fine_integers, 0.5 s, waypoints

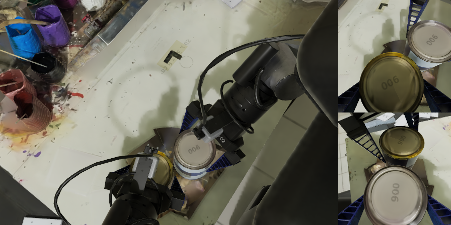R 231 -6 95, 21 68 -70, 96 -29 1, 103. L 280 93 97, 25 -67 -70, -94 -34 -1, 103. Camera 139 222 937, 22 -30 -93, -81 -59 0
23064,-628,9465,-20336,-15199,-8608,10258,27987,9260,9685,20870,-14722,8898,10266

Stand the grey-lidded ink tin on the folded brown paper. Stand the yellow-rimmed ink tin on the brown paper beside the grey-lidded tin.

22622,-1511,9842,-20386,-15195,-8460,10337,27478,10356,9990,20997,-14668,8703,10337
